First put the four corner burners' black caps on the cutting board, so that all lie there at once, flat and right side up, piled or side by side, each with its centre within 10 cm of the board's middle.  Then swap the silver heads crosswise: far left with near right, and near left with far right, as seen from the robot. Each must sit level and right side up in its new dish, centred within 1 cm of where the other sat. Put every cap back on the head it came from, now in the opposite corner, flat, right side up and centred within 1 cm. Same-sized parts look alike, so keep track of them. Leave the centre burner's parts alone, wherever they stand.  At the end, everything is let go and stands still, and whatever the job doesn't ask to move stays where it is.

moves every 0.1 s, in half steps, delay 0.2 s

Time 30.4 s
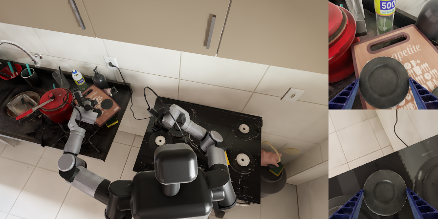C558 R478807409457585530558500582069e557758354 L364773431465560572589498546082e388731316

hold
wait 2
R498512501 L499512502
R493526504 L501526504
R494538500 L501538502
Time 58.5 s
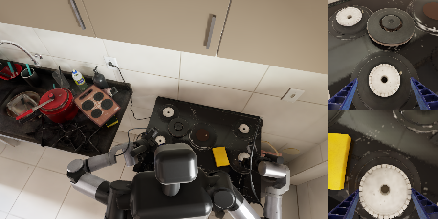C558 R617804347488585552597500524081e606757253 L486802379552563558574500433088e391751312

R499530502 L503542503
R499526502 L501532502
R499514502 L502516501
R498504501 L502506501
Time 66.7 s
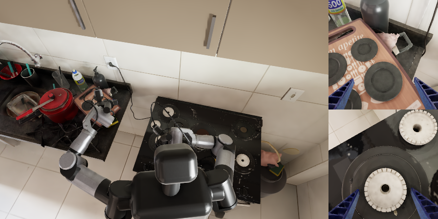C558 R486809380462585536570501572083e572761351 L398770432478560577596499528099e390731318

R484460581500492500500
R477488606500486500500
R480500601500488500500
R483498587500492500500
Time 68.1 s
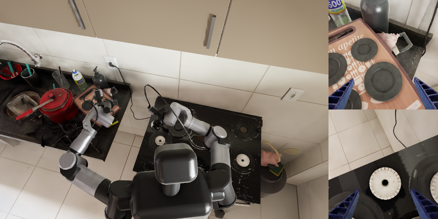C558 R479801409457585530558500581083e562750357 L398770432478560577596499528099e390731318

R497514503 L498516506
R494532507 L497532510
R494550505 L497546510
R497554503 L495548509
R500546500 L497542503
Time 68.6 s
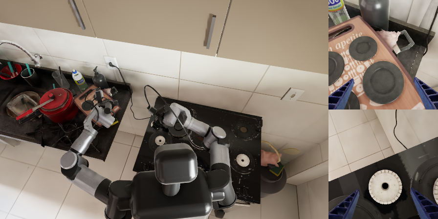C558 R478804410456584531558501582083e561752357 L397774433478560577596499528099e390733318

R502536499 L500532500
R501520498 L501516502
R501508498 L501506502
R500504500501498498471 L500504500
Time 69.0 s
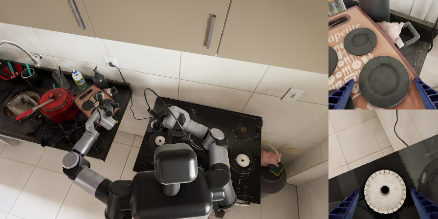C558 R478812410456585530558501581083e560755356 L397781434478560577596499528099e391736319

R502504501501498498471 L501504498
R501502498500500500484 L501504498500500500471
R501502498500500500487 L500504500500500500471
R502478501500500500487 L501504498498500499483
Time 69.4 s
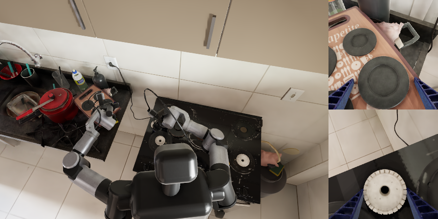C558 R478812410457585530558500582068e560755356 L397781434478559577596499528094e391736319

R502454501500500500487 L501504498498500499488
R529426500502504501490 L501480498500500500488
R559416499502508501490 L501458498500500500488
R597442498502512501490 L534434491500512500490
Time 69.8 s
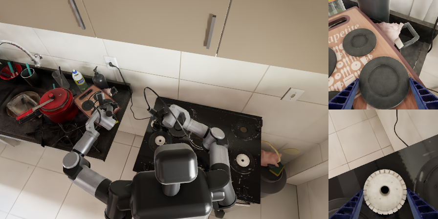C558 R479807409457585530558501581068e562753356 L397781434478560577596499528083e391736319

R621470494501516502490 L569420485502524501490
R636488491500518500490e604514460 L605444477502536501490
R633486489500516500490e597510454 L626470469502544501490
R632486491500516500490 L634488465502546501490
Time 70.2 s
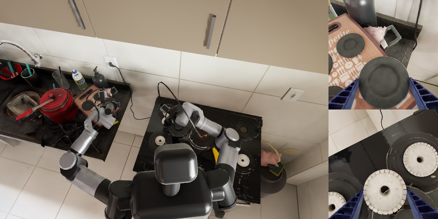C558 R501797409460585535567500575068e579750353 L407772430487562578599499517083e389731318

R634486492502518501490 L630496464502544501490
R632488491502518501490 L625516464500542500490
R634492490500518500490 L625534466500542500490
R634494492500518500490 L619556466500540500490
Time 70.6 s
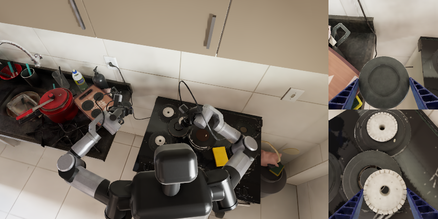C558 R529795407465585540575500566068e599749342 L434772422512563577599500485083e388731316

R636498493500518500490e565482423 L612566469502538501490
R636502493500518500490e555482420 L600578471502534501490
R638504493500520500490 L595584474501532498490
R640508494500520500490 L582584478500528500490
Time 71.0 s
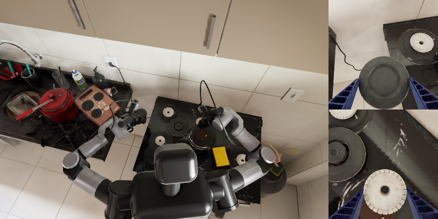C558 R557794405470585544583500556068e614744327 L458786415533563570590500457083e391738319

R638512491500520500490 L570578483502524501490
R640516492500520500490 L552554488502516499490
R640516492500520500490 L533534493502510499490
R640516492500522500490 L516510503504506501490
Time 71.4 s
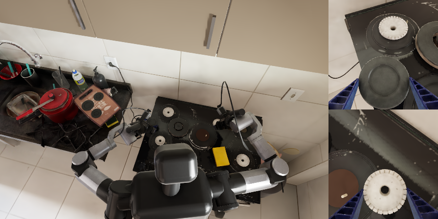C558 R585796404476585547590501544068e622739313 L475804409546564562580499440083e396748322

R638514493501520498490e503516470 L505498506
R627514494500518500490e499520481 L500488508
R617514493499518502490 L500488508
R585510494500514500490 L500490508
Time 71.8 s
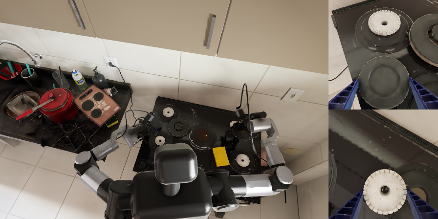C558 R614800402483585550595500533068e624739305 L478808408548564560578499437083e398751322

R557506496500510500490 L498492506
R527500500 L499494504
R508498502 L499496502
hold
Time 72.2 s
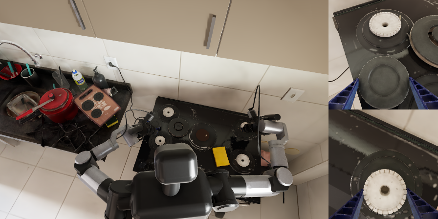C558 R630802401488585551597500525068e624741304 L478807409548563560578500437083e398751323

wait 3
R499512504 L503512503
R498528506 L505526506
R499538504 L504538501
R499536502 L502540499
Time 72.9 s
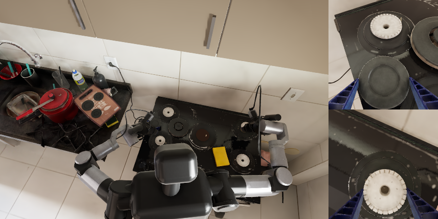C558 R630804402487585551597500524068e624741305 L478808410549563561578501437083e398751323

R500530500 L502534499
R500526500 L501528498
R502514501 L501516498
R502504501 L501508496
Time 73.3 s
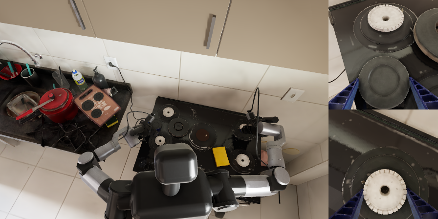C558 R630810402487585551597500524068e623745305 L478814410549563561578501437083e400755323

R500502500500500500517 L502504499498500499518
R500502500500500500517 L502504499498500499518
R501478498500500500511 L502482499498500499512
R501456498 L503460497
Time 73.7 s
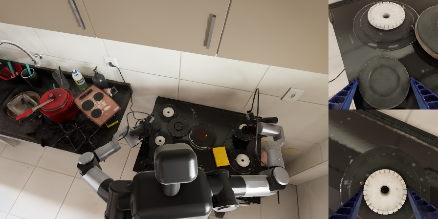C558 R630811402487585551597500524077e623745305 L478815410548563561578501437092e400755322

R465438504500494500500 L479426500500492500500
R430438504500490500500 L458408502500486500500
R394456506501484498505 L432404503502478501496
R374478504501482498505 L412408503502472501500
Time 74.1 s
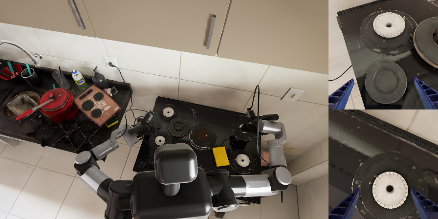C558 R625802402486585551597501526083e624742305 L475804410546563562580500441099e397750322

R363486503500480500506 L401414504500470500489
R363484503501478498500e490512533 L401416504500468500491
R365484504501478498510e486516542 L394424504502466501495
R360486506500480500509 L389434502500464500500
